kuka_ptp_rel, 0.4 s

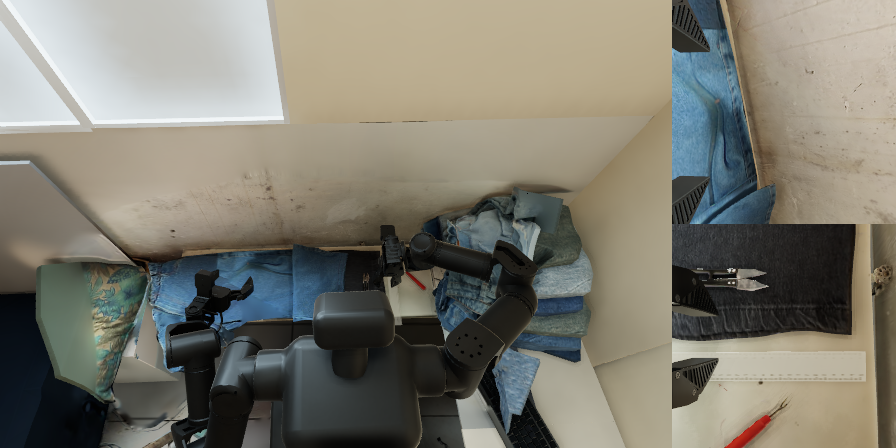R joints -74 -54 93 -111 -152 25 -71, 368 -173 44, 0 1 -100, -3 -100 -1, 42. L joints 28 16 37 -149 15 63 -36, 381 344 141, 80 -21 -57, -26 -97 1, 108. Camera -134 41 1251, 53 -3 -84, -4 -100 1

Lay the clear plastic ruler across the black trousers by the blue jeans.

R: PTP_REL {A1 -0.21, A2 -2.80, A3 0.17, A4 -0.34, A5 0.65, A6 2.32, A7 1.10}
R: GRIP(46.3)
